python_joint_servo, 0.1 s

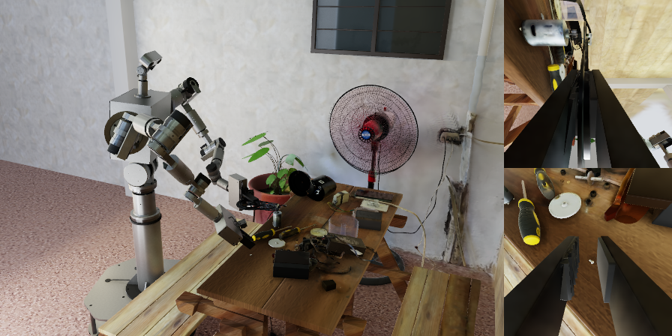R joints -19 18 -16 -115 -3 30 114, 447 -394 58, 62 32 -71, 33 -93 -12, 19. L joints 41 98 -19 -67 -111 -41 -22, 434 -114 95, 67 -74 0, 0 0 100, 7. Camera 617 -1835 875, -10 93 -34, 99 11 0
right.servo_j([-0.324, 0.321, -0.274, -2.016, -0.053, 0.528, 1.986])
right.gripper.move(0.019)
left.servo_j([0.719, 1.704, -0.339, -1.173, -1.946, -0.720, -0.381])
left.gripper.move(0.007)

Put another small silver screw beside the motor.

right.servo_j([-0.201, 0.325, -0.318, -1.967, 0.271, 0.474, 1.952])
right.gripper.move(0.018)
left.gripper.move(0.000)
